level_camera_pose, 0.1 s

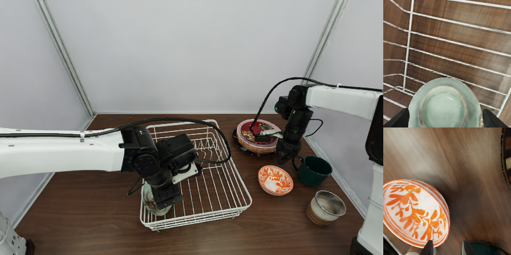R 324 486 410, -14 96 -24, 49 27 83, 29. L -70 471 290, 8 95 31, 37 26 -89, 76. Camera 582, 0 63 77, 100 0 0
R581622353486596476549527583029 L483618323508595531537526411076

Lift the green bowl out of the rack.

R581621353486596476547527584030 L482621324507595530537525411077
